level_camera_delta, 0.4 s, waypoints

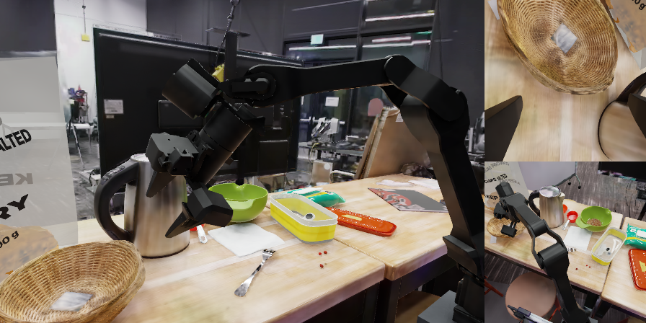R -118 163 439, -60 80 5, -54 -44 72, 86. Camera 339, 1 18 98, 100 -5 0

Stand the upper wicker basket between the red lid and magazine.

R480540400511467496500
